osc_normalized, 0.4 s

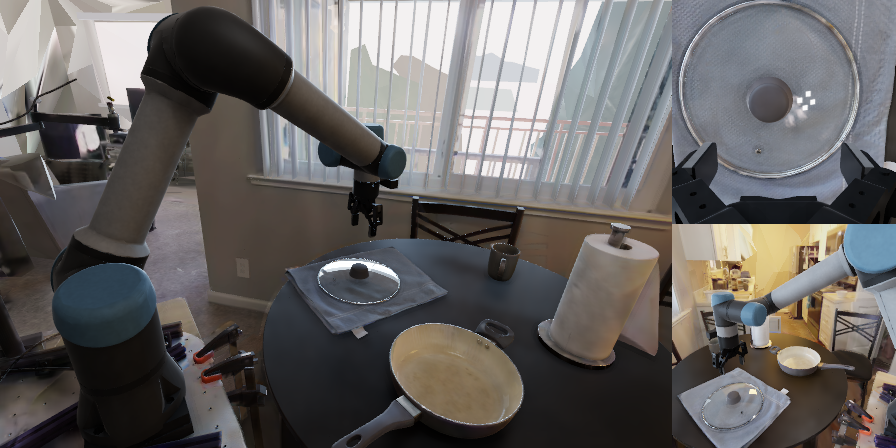R 631 221 201, 0 0 -100, -6 -100 0, 85. Camera 46 -497 613, 51 76 -40, 84 -55 3

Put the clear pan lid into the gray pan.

[0.011, 0.006, -0.111, 0.003, 0.006, 0.049, -1.00]
